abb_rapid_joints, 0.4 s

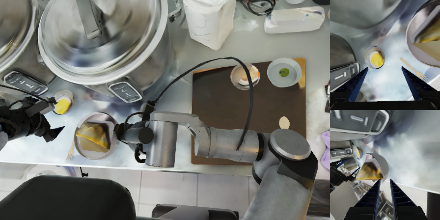R joints -56 -34 57 -123 -52 65 18, 272 124 104, 17 63 -76, -28 -70 -65, 29. L joints 15 82 13 -120 72 60 122, 350 411 97, 42 -8 -90, -78 -55 -31, 102. Camera 158 -197 851, 26 24 -93, 6 -97 -23
T_ROB_R: MoveAbsJ [-56.3,-33.5,56.9,-122.6,-52.2,64.9,18.4], vmax, fine, tool0;
T_ROB_R: g_MoveTo 28.8;
T_ROB_L: MoveAbsJ [14.7,82.1,12.8,-119.7,71.8,60.1,121.6], vmax, fine, tool0;
T_ROB_L: g_MoveTo 102.2;

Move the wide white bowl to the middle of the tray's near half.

T_ROB_R: MoveAbsJ [-57.0,-30.6,58.3,-121.9,-49.7,65.4,17.4], vmax, fine, tool0;
T_ROB_R: g_MoveTo 29.2;
T_ROB_L: g_MoveTo 103.4;
